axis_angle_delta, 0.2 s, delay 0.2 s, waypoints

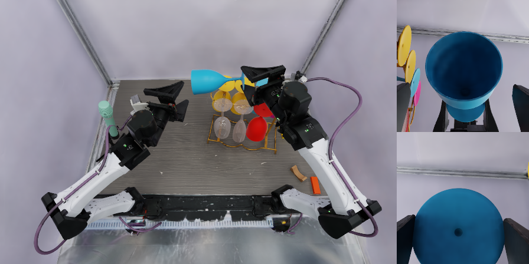R 321 -132 462, 94 33 -6, -2 -13 -99, 75. L 285 79 435, 95 -32 1, 3 11 99, 87. Camera -162 11 973, 49 2 -87, -1 -100 -3

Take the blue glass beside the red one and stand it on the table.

right position: -0.1 0.0 0.1; rotation: 0.06 -0.56 0.83 0.2; gripper: 6.1
left position: -0.2 -3.6 0.7; rotation: 0.56 0.82 -0.08 0.2
